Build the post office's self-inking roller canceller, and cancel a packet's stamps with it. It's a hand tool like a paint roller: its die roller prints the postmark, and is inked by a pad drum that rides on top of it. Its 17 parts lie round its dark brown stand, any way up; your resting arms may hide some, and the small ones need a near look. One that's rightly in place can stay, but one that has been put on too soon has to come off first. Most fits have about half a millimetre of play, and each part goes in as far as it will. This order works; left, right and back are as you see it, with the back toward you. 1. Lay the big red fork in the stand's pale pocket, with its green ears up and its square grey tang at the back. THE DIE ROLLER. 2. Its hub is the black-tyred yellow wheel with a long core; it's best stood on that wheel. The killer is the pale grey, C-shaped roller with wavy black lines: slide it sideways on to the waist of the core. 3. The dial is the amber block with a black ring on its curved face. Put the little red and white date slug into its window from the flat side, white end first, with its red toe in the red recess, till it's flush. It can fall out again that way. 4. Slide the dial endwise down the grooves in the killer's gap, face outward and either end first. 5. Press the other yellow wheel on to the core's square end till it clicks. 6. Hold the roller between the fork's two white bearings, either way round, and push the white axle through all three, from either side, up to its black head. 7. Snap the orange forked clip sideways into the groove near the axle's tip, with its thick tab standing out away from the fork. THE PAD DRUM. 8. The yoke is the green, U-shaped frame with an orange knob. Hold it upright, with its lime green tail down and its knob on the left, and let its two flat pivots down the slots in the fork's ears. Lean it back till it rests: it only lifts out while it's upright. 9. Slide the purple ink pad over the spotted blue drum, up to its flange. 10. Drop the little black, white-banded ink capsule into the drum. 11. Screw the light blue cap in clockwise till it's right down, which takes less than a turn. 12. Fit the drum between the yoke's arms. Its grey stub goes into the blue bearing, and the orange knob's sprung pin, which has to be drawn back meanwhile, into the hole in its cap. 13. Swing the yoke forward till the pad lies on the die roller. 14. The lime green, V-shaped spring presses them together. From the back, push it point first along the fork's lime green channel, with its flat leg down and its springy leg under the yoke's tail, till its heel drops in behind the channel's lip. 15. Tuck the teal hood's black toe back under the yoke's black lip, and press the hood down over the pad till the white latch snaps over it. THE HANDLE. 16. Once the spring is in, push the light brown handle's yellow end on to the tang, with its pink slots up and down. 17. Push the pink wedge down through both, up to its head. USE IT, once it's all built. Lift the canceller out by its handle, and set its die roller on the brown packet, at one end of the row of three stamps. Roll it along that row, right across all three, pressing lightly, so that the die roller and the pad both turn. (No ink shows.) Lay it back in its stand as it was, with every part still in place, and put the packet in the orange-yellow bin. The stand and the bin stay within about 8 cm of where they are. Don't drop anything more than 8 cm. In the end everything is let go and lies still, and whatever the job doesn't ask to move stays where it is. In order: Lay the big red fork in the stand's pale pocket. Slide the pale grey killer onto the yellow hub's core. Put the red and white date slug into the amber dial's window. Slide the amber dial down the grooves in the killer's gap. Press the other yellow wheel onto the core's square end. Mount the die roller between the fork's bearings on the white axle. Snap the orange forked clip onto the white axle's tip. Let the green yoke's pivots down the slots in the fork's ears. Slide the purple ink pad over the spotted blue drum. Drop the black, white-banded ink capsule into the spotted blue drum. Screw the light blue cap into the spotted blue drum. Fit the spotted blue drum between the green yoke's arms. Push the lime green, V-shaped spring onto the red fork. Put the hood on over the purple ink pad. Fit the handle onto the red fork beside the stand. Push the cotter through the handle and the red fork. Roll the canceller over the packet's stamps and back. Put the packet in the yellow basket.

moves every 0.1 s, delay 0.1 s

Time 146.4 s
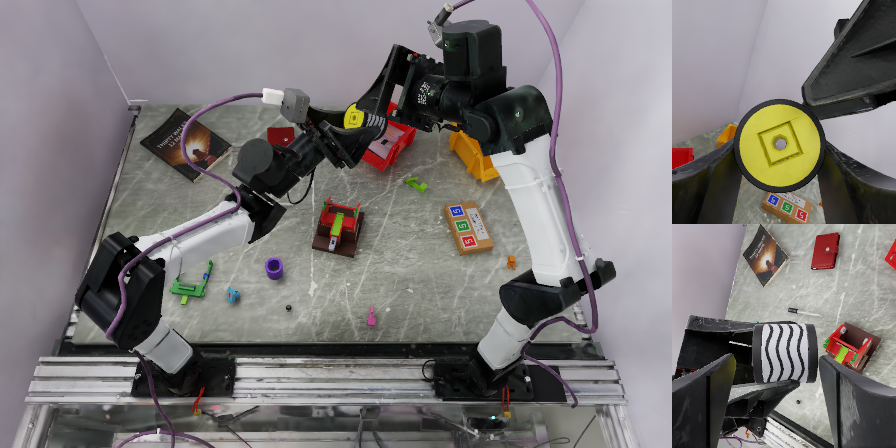C559 R520634387446547570580554525071 L520640387573460555547471416055

R493505508
R495503507
R497501506
R497501505
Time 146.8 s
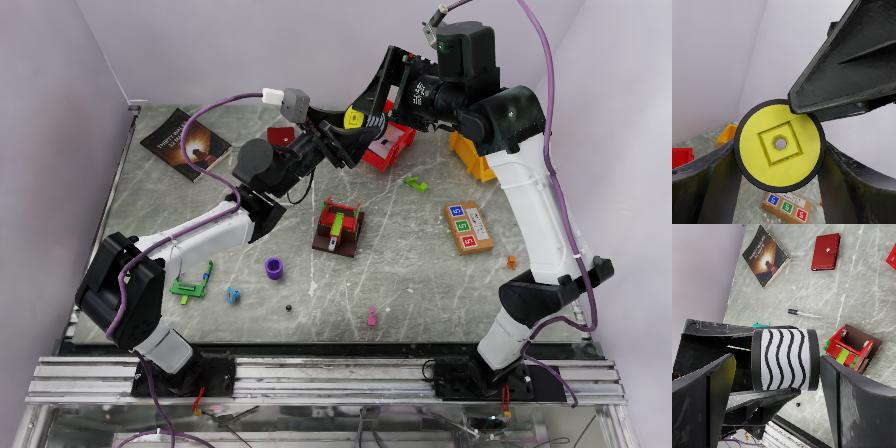C559 R519635388446547570580554526071 L520640387573460555547471416055

R497501505
R498501505
R498501504
R499501503
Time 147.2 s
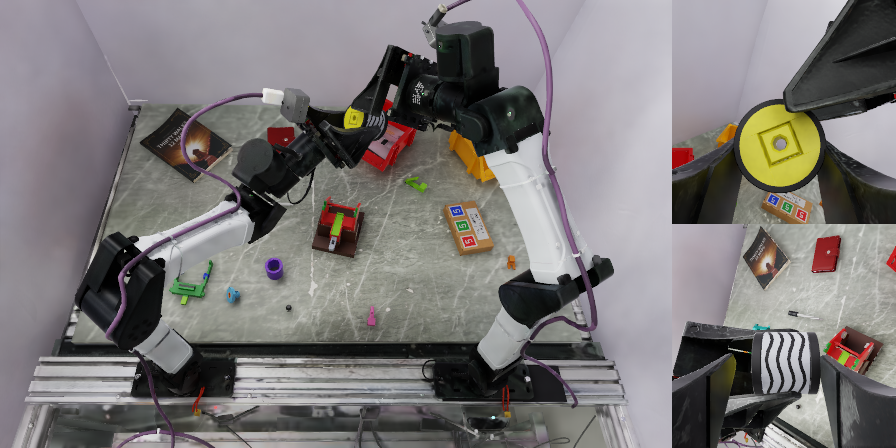C559 R519635389446546570580554526071 L520640387573460555547471416055

hold
hold
hold
R500501500500500500460
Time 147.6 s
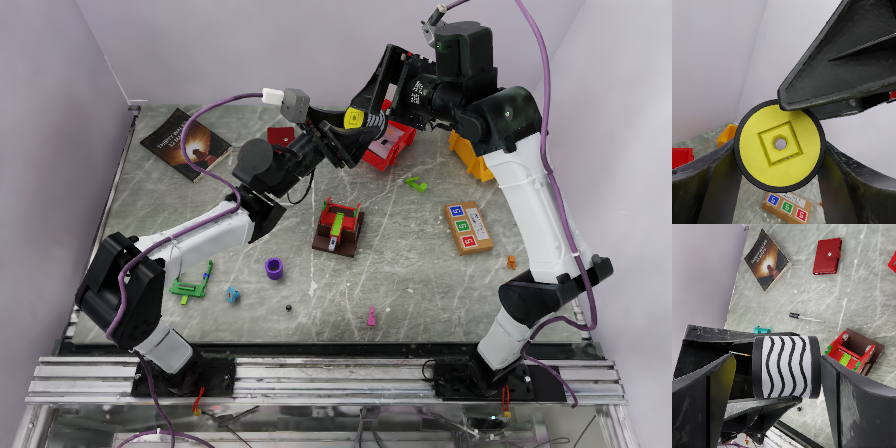C559 R519635390446545571580555526071 L520640387573460555547471416055

R500501500500500500460
R500500499500499500460
R498498496500498501460 L502501499
R498498496500498501460 L502501499
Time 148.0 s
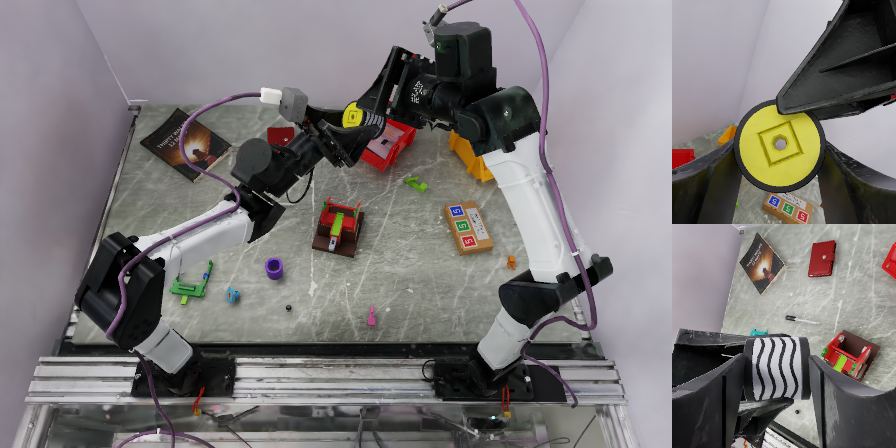C559 R520635391448546572581554524053 L519640388573459555547471416055

R498498496500498501460 L502501499
R498498496
R498499496
R498499496
R498498496
R498498496
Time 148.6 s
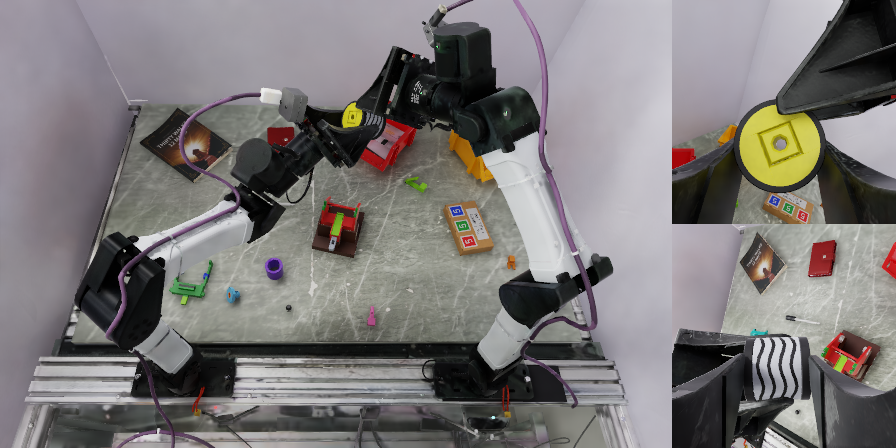C559 R519636391448546572581554524053 L519640388573459555547471416055

R498498496
R499498496
R499498496
R499498496
R499498496 L501500500500500500518
R499498497 L501500500500500500517
R499498497 L501500500500500500517
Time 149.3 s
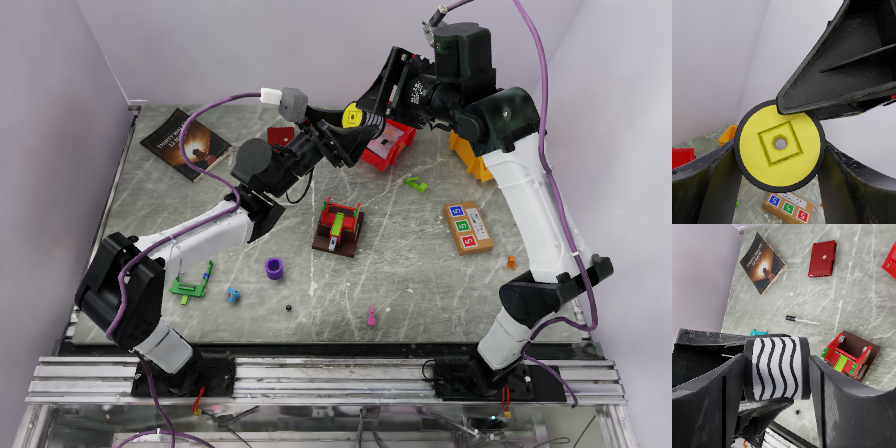C559 R518636390445546570579555526053 L520640388573459555547471416070

R504497501
R508498505502505498490
R509498506502505498490
R508497506502505499490
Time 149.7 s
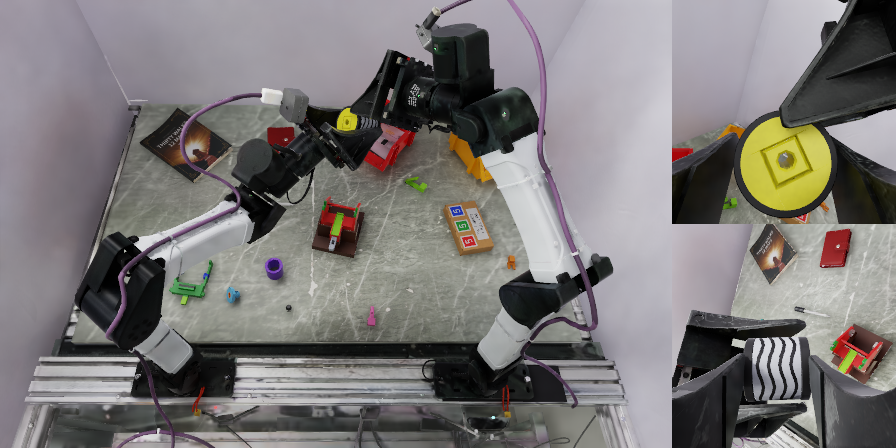C559 R517636388443546568578556528053 L520640387573459555546471416072

R507497505502504499490
R506496504502503499490
R505496503
R503496502
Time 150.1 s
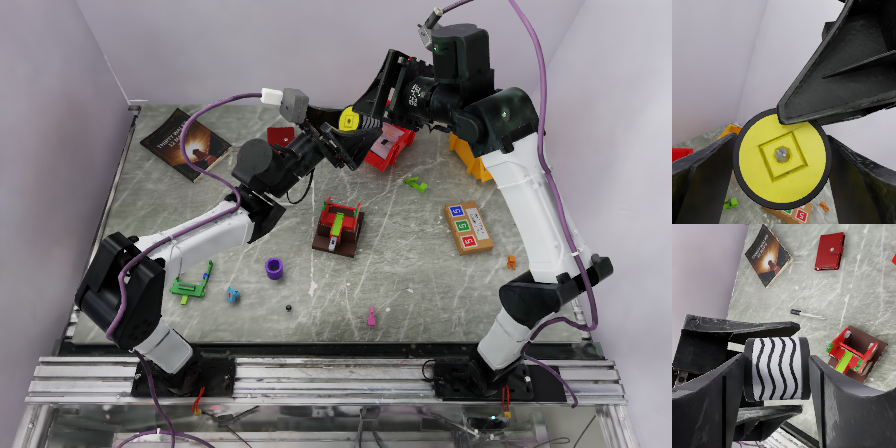C559 R518636389445546570579555526053 L520640387573459555546471416072

R501496501
R500496500
R500497500
hold
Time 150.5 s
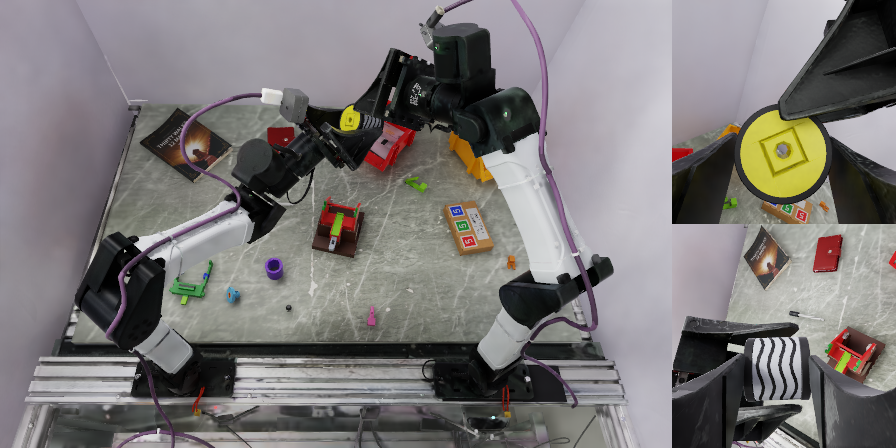C559 R518635389446546570580555526053 L520640387573459555546471416072

hold
hold
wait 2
R500492500500500501490 L492501495
R501485500501501502490 L484503490
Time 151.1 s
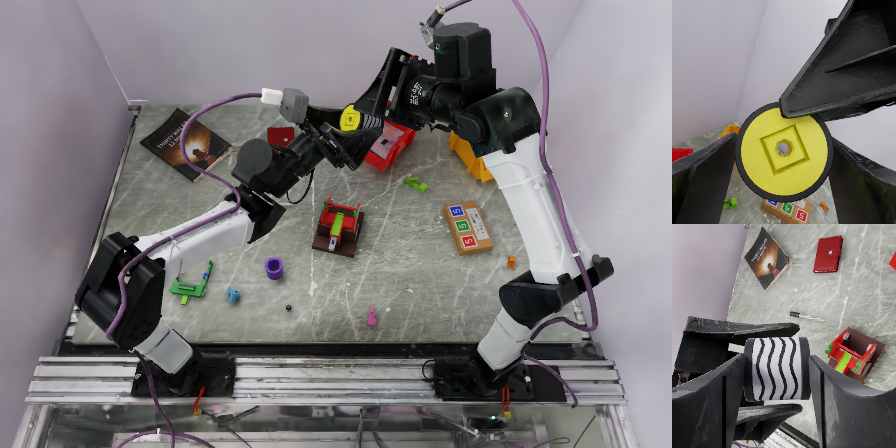C559 R518635389445545570579555526053 L520640387573459555547471416072

R499486505496504503490 L476504485
R496499514489507503490 L470506481
R492522521483509501490 L466503481
R490546525477510499490 L467500479
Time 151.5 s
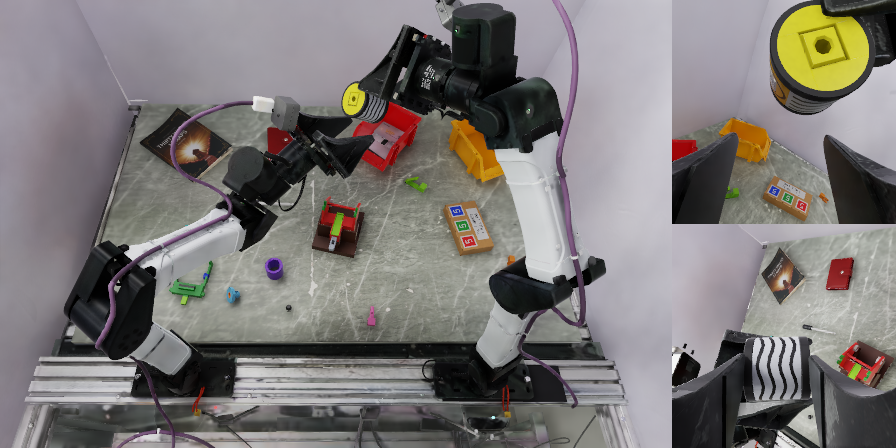C559 R518621390444536575576559528053 L514642384573461556548471417072

R491563523474511496490 L467502477500501500500
R492559521476511496490 L467505476499501501500
R493552520480511496490 L464514479495500505500
R493548520483511496490 L462523483491499509500
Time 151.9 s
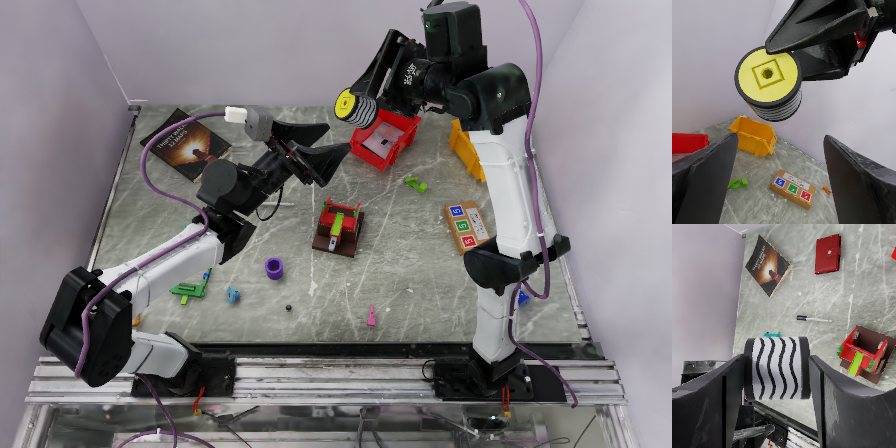C559 R516635396451552570579560510053 L503642379572460557550472418072

R493546518484510496490 L465528487489498510500
R493552519484510495490 L468535490486498512500
R492556519484510494490 L471542492484498514500
R491557519484510493490 L472545494483497515500
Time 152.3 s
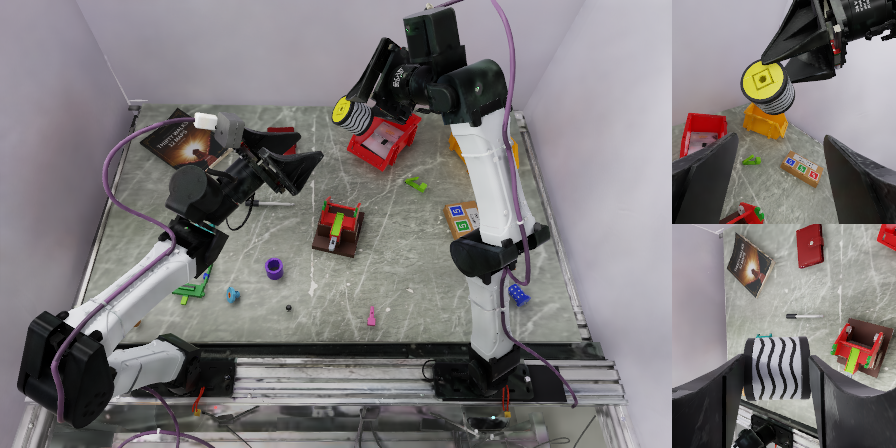C559 R516644401458560568581558498053 L492645377572471563556471423072

R490563519484510491490 L472546494483497515500
R489568519484510489490 L473545493483497515500
R489570518485510488490 L473545493483497515500
R492555512488508490490 L481537494487499512500
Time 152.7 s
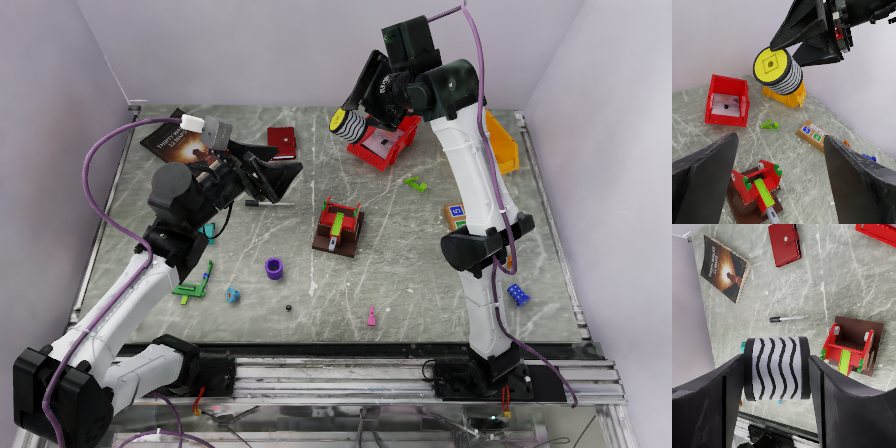C559 R514658406468570564585551486053 L483655376570489570564468431072

R495553510489507489490 L481533493488499511500
R497556509489507488490 L480528493489499511500
R496563510489507486490 L475526493489498512500
R496557508490506487490 L480516493493499510500
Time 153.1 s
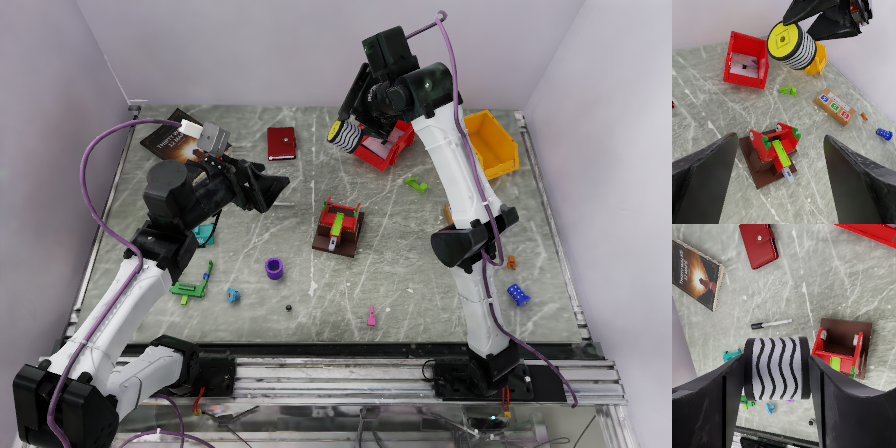C559 R514668410477575562587544479053 L476666376568507573571466438072

R496560506490506485490 L479514493493499511500
R497562507491505484490 L477516492492498512500
R499561507491505484490 L476516493492498512500
R500564506491504482490 L472521493489497513500
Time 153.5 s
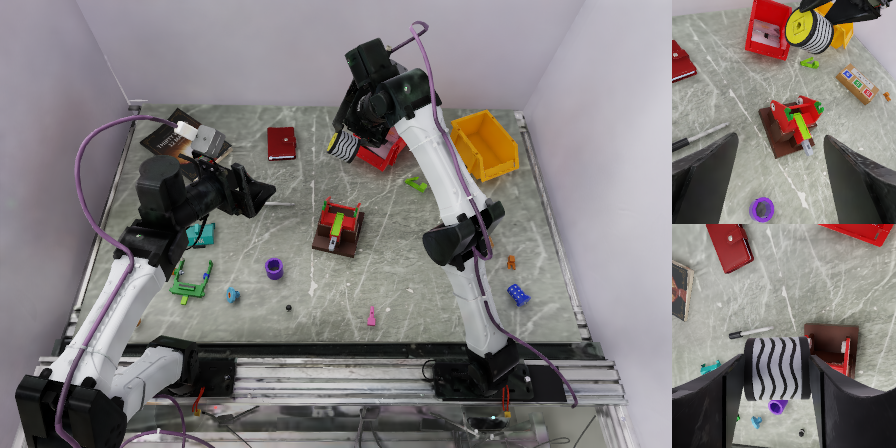C559 R514679412487580558591533474053 L469672376562522575577469445072

R502563505491503481490 L469525493487497515500
R502554502493502483490 L475521494489498512500
R504549500493501483490 L473526495488497514500
R506544497494499482490 L472530494486497515500
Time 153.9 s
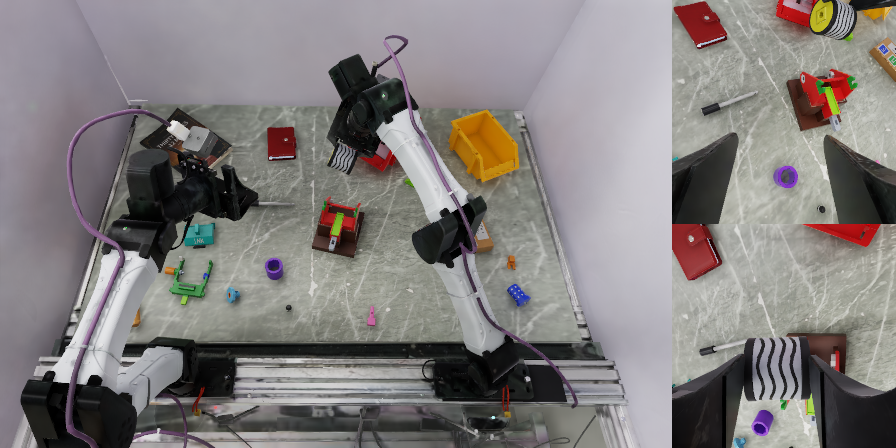C559 R513691415497584555593523471053 L460678375555538574583473452072

R507537496495499484490 L475523496489497513500
R507540494494498483490 L470524498488495514500
R507542493494498483490 L467526497488494515500
R506536494495498485490 L472521498490495513500
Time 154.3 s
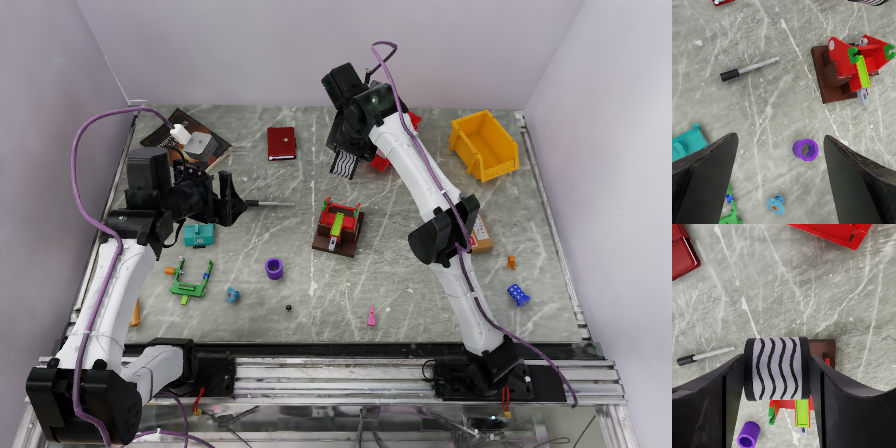C559 R515698414505585552595512472053 L453687375547554570588478458072

R505528492497498487490 L469523498489494514500
R505517492499498490490 L468524498488494515500
R506515491499499491490 L471519499490494513500
R504507490500499493490 L471518500491494513500
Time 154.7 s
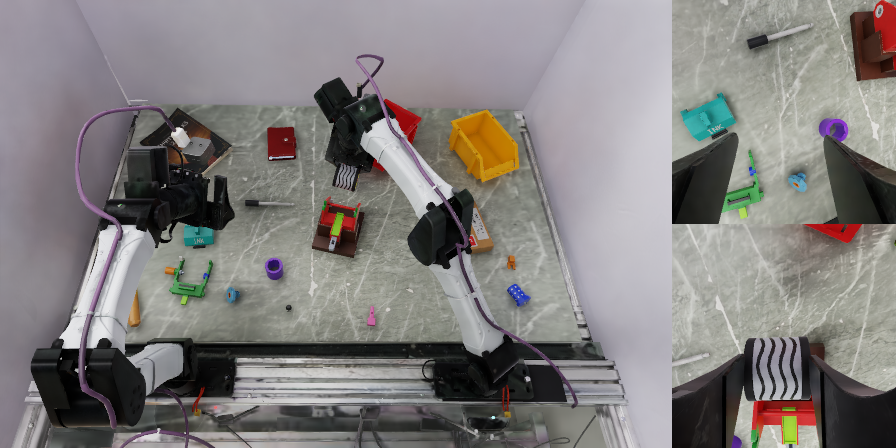C559 R516708413511587548596503473053 L445694375535568565593485465072

R503500491502499495490 L474516499492495512500
R502497490502499496490 L476513500493495511500
R503499490501500496490 L478511500494495510500
R503499491501500496490 L483506500496497507500
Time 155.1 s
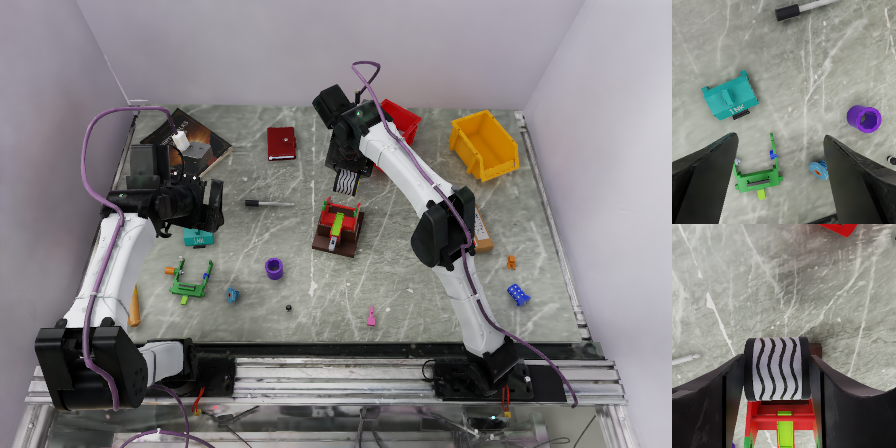C559 R515708412510587549596503474053 L439700374525576560595492470072

R503502491500500495490 L485504500497497506500
R504504489500500495490 L487502501498497505500
R503504489500500495490 L487503501498497505500
R504504488500500495490 L488503501497497505500
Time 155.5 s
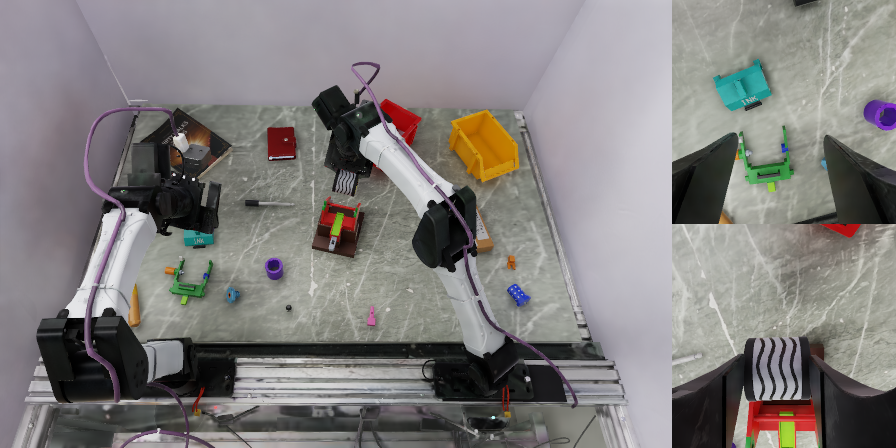C559 R515709412511586549597503474053 L436702374520580557596496472072

R503502489500500495490 L488503501497497504500
R503502489500501496490 L487503501497497504500
R504500490500501496490 L490502500498498503500
R505500490500501496490 L492500500499498503500
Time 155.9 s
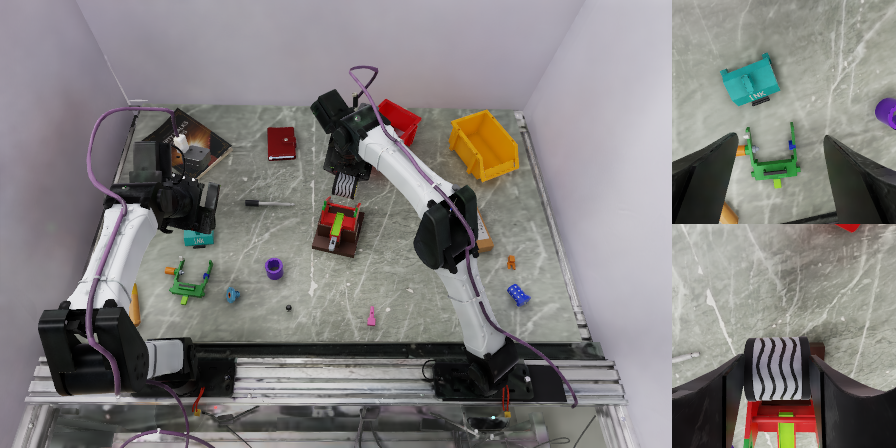C559 R515710411510586549597503475053 L434704374516582555597499474072

R505499491500501495490 L494497500
R505499491500501495490 L495496501
R505499491500501495490 L497496501
R505500491499501496490 L497496501
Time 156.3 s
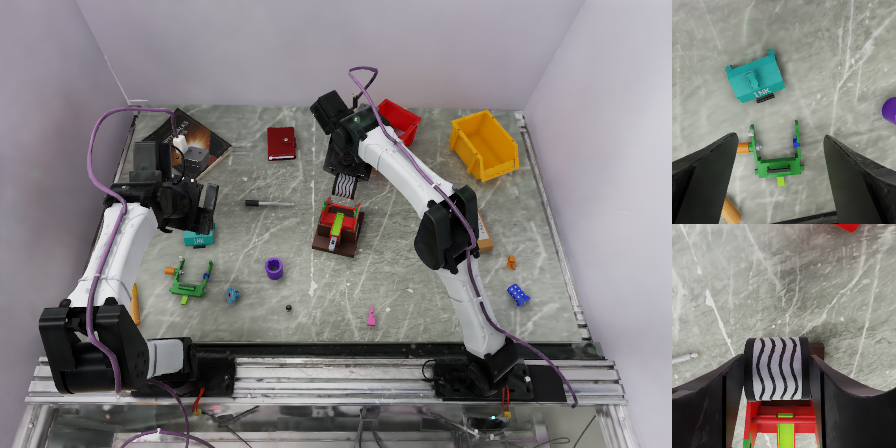C559 R515710411512586550597502475053 L433704374514583554597500475072

R505500492499501497490 L497497501
R505500495 L498499500
R504502497
R502503499
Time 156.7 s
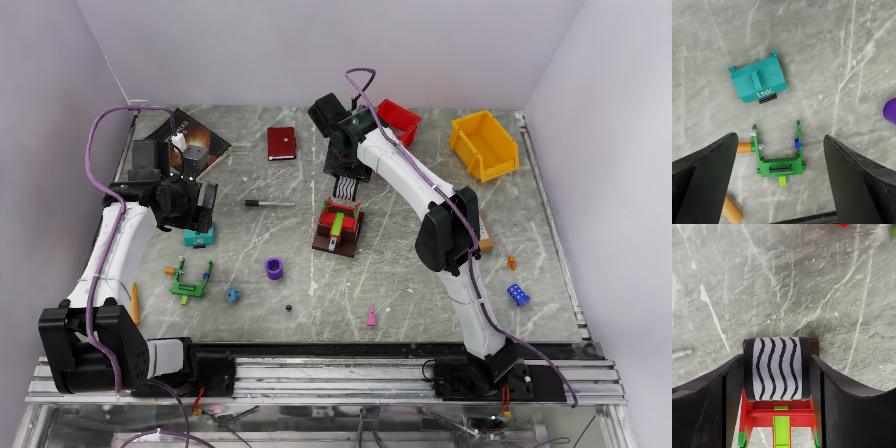C559 R515710409514585550597499475053 L432704374514582555597501475072

R501503499
R500502500
R500502500
R500502500
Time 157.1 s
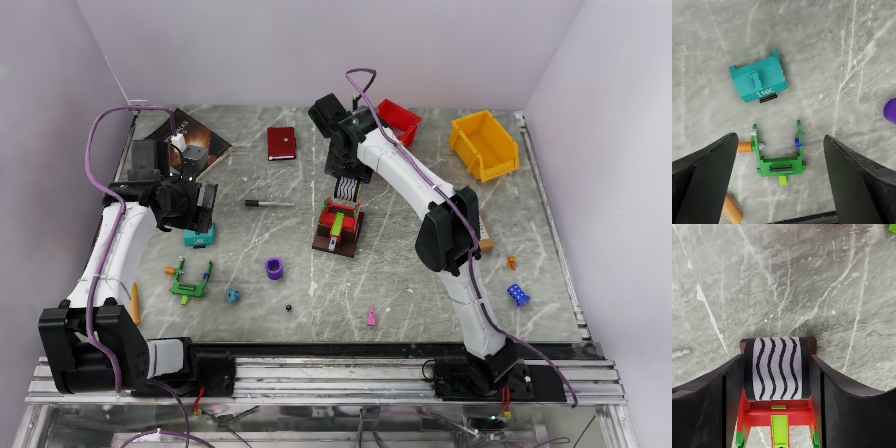C559 R516710409514586550596499474053 L432704374514582555597501475072

R500502501
R500502501
R500502501
R500502501
R499502501
R499502501
hold
R498502500
R497503499
R497503499
R497503499
R497503499
R497503499
R497503499
R498503499
R498503499
R498503500
R499502500
R499502501
R499502501
R499502501
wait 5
R499504499
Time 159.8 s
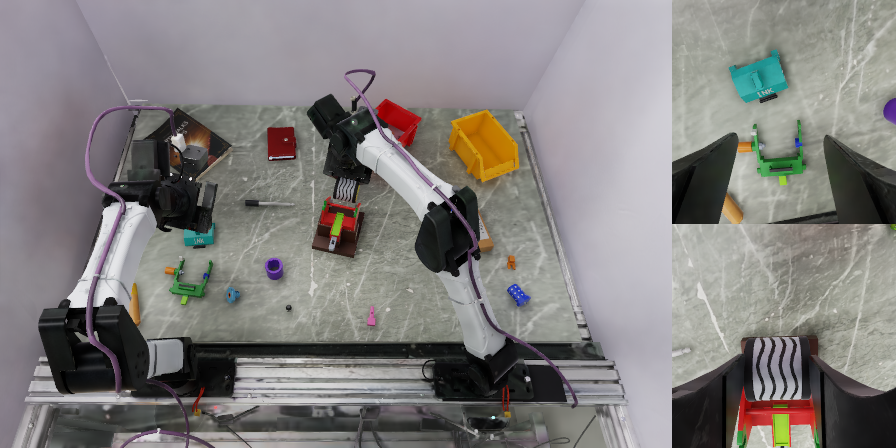C559 R515710408514586549597499474053 L432704374514582555597501475072

R499505497
R499504497
R499504494
R498502493
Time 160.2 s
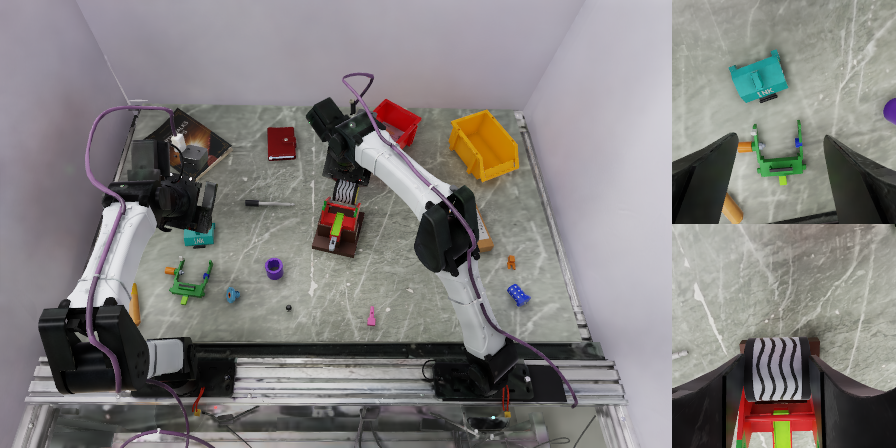C559 R515713408515586549596498474053 L432704374514582555597501475072

R499498494
R500493496
R501488499502500502490
R501487499502500502490
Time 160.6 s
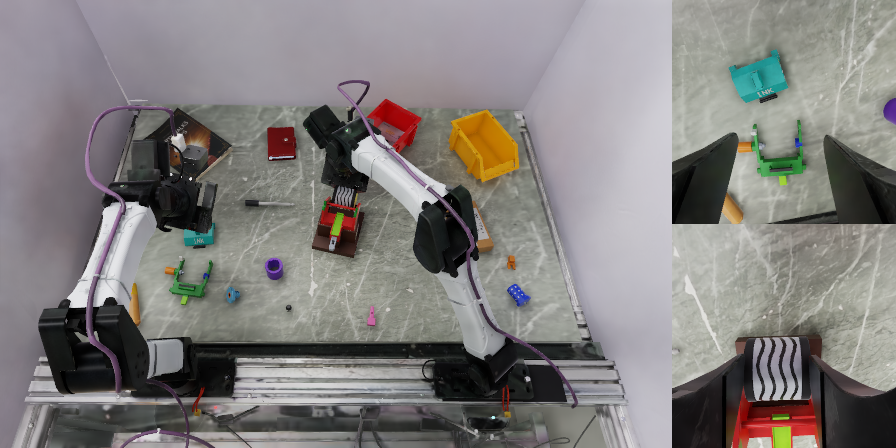C559 R514716407516587548597497474053 L432704374514582555597501475072

R501486499502500502490
R501486499502500502490
R501487499502500502490
R501487499502500502490
R501488499502500502490
R501491500
R500497500
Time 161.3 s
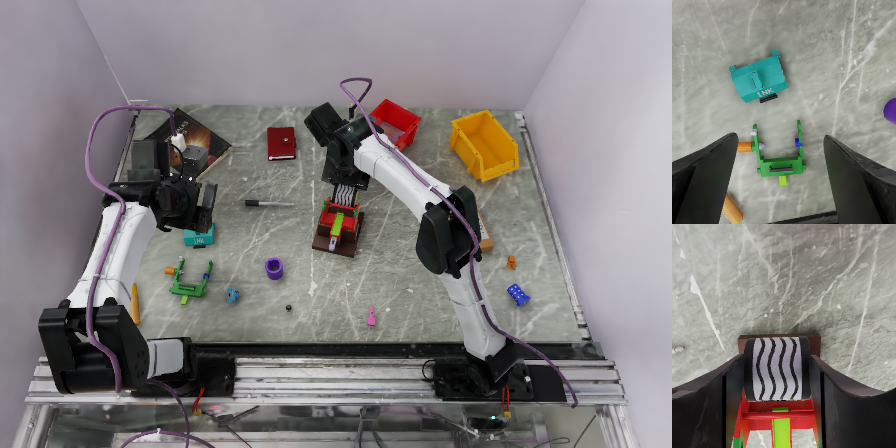C559 R514712407514586550597499474053 L432704374514582555597501475072

R500503500
R500506500
R500506500
R500505500
R500505500
R500505500
R500505500
R500505500
R500505500
R500503501
R500502503
R501502502
R502502502
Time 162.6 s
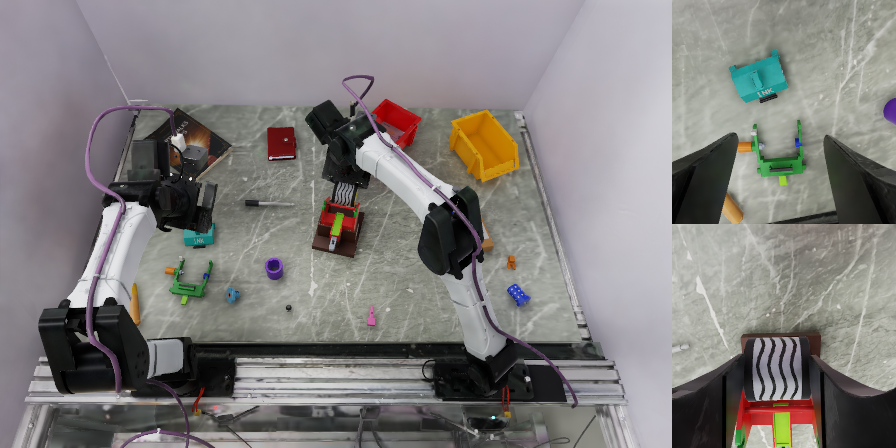C559 R514712407514586550597500474053 L432704374514582555597501475072

R502502501
R503503500
R502503499
R502503499
hold
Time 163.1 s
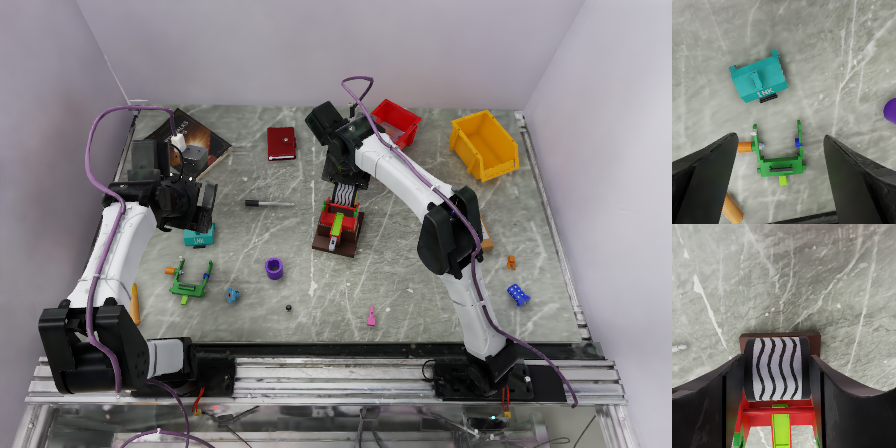C559 R515713406514586549597499474053 L432704374514582555597501475072

R502498502
R502498502
R501498501
hold
R500498501
R498498501
R497498501
R496498502
R495498502
R496498502
R497501502
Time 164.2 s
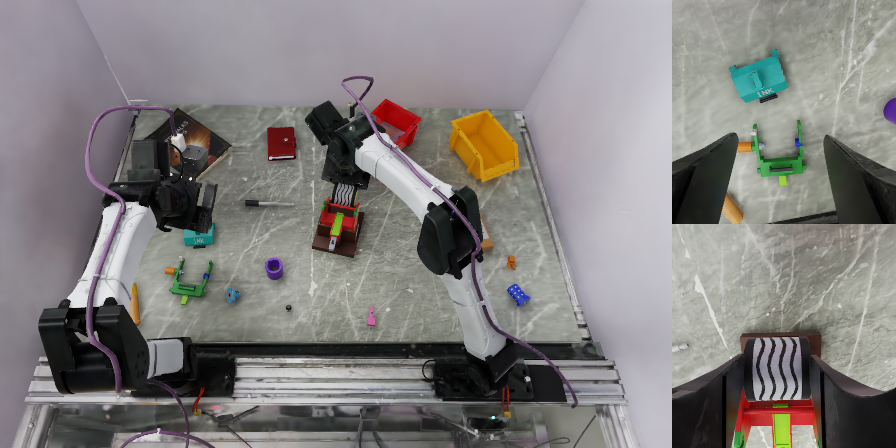C559 R514712407513586550597500474053 L432704374514582555597501475072

R497502502
R497503502
R497502502
R498502502
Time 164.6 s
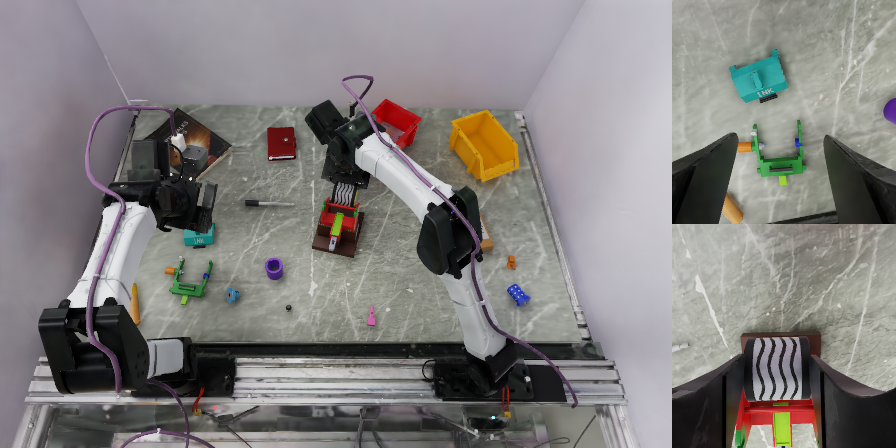C559 R514712407514586549597499474053 L432704374514582555597501475072

R499502502
R501503501
R501503501
R501503501
R501503501
R501503501
R501503501
R501503501
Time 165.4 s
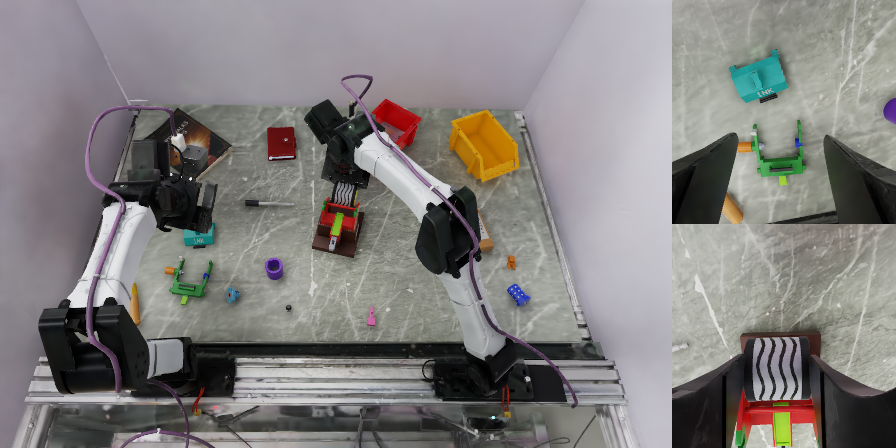C559 R514712407514586549597499474053 L432704374514582555597501475072

hold
hold
R500497500
R500496500
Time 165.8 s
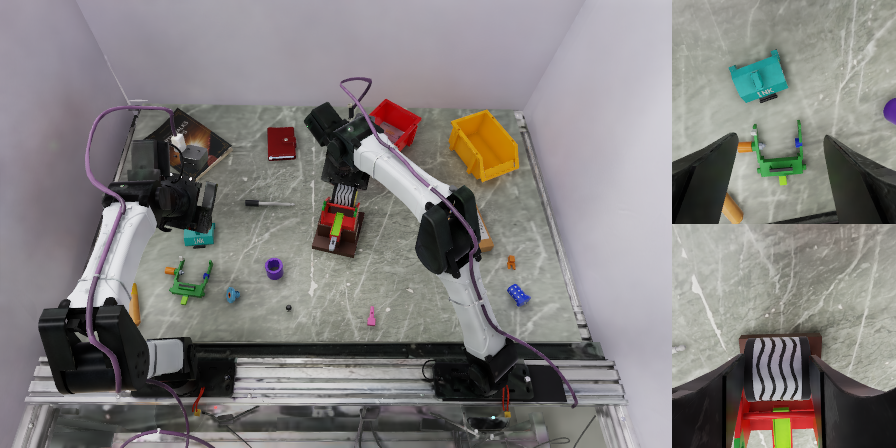C559 R514714407514586549597499475053 L432704374514582555597501475072

R500496500
R500496500
R500496500
R500499497
R499502495
R499505493
R499502492
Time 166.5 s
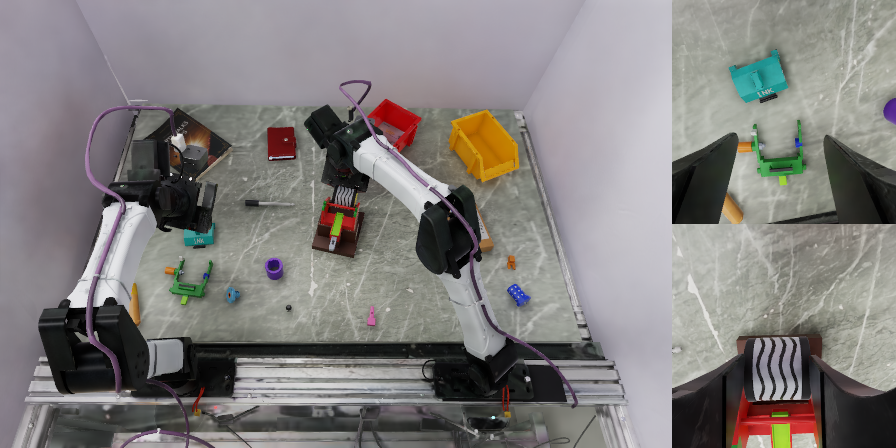C559 R515717406515587548597497475053 L432704374514582555597501475072

R497497491
R497495490
R497494490
R497496491
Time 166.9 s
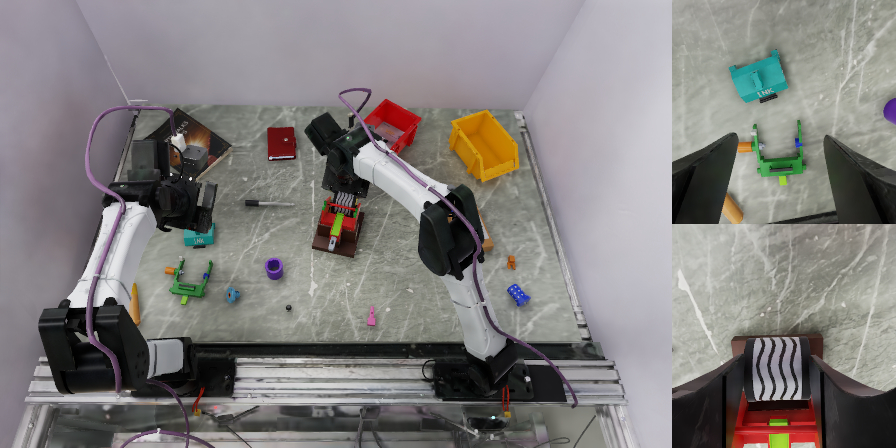C559 R514720405514586548597498474053 L432704374514582555597501475072

R497496491
R497496492
R497494493
R498491494
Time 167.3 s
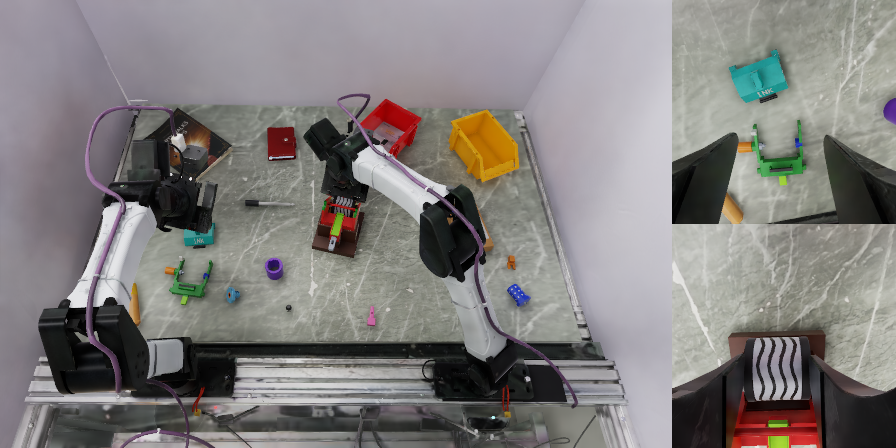C559 R514722403514587548597498475053 L432704374514582555597501475072

R498489496
R499489496
R499489495
R499489496
R500490496
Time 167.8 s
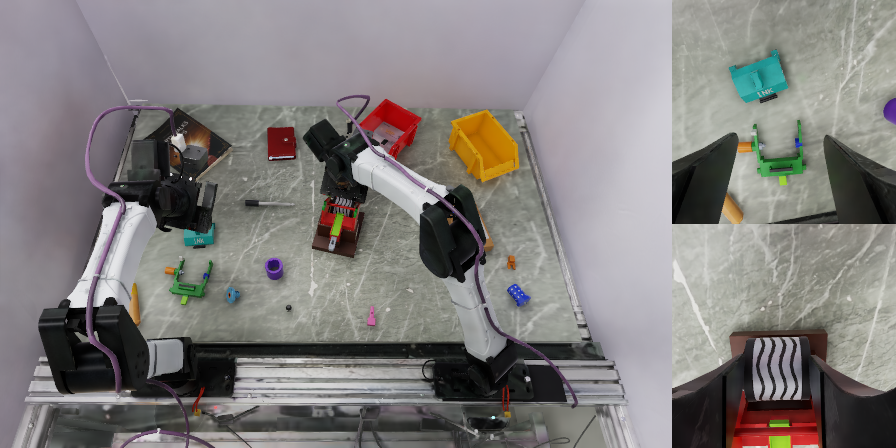C559 R513721403514586549597499475053 L432704374514582555597501475072

R501493496
R501497497
R501501498
R501503499
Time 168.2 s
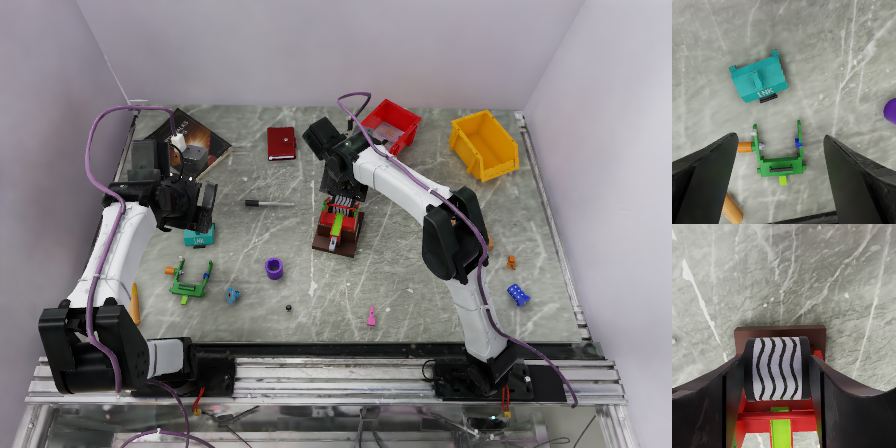C559 R513718402513586550597500474053 L432704374514582555597501475072

R501503499
R501503499
R501503499
R501503499
R501503499
R501502500
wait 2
L503502507501508499476
L506504514501516499476
L509506520501524498482
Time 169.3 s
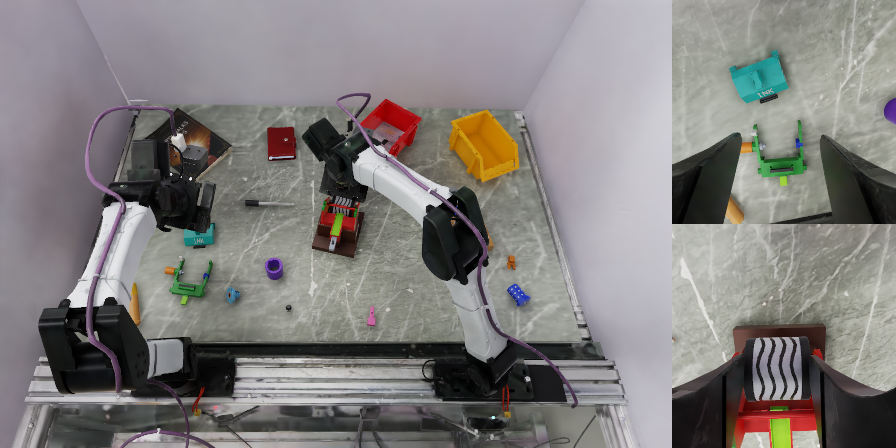C559 R513719402514586550597500474053 L432705375515583554596501472050

L512505524502528497500
L514499528505531497500
L516494530508532496500
L517494530508533496500
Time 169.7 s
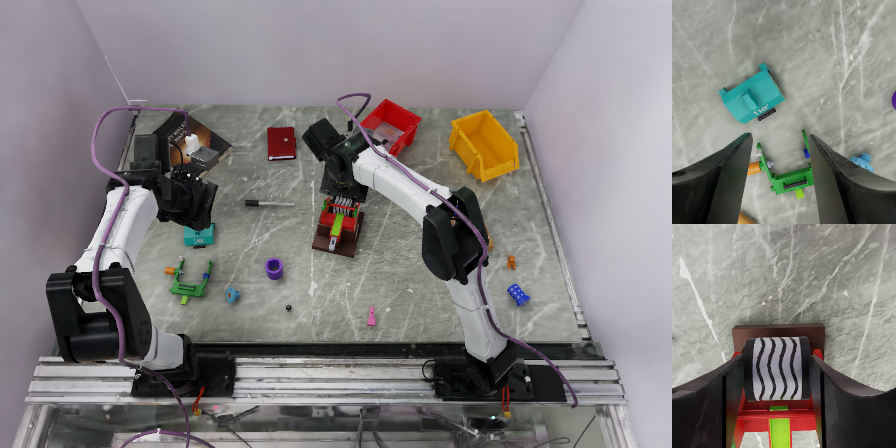C559 R513719402514586549597499474053 L434710381529584546587497450048

L517496529507533496500
L517497527507533496500
L518499524505532496500
L519501520504532495500
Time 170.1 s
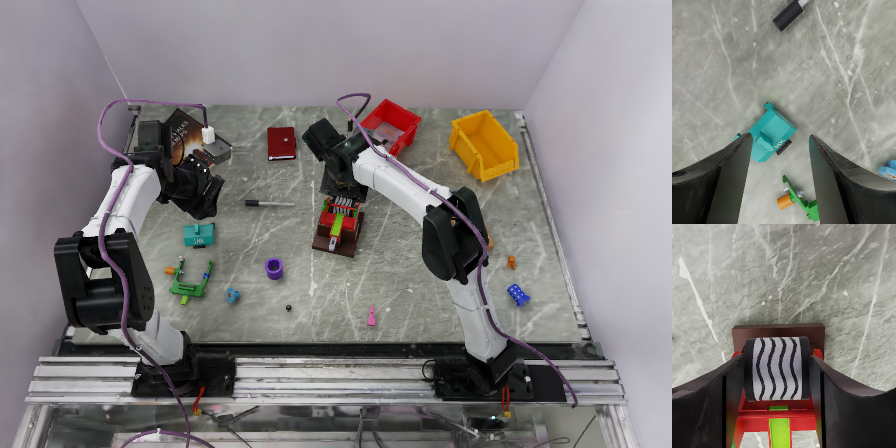C559 R513719402514586549597499474053 L437712390543581540569499428048

L519502518503532495500
L521504516502533494500
L522505515501533494500
L524506514501533494500
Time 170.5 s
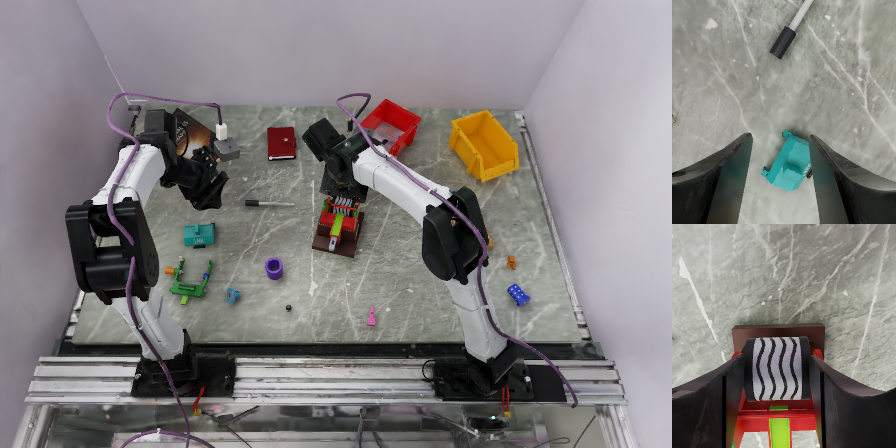C559 R513719402514586549597499474053 L440715398553580529548500412048

L525508512501533494500
L529511509500533493500
L531512507499532493500
L529508501498525493500
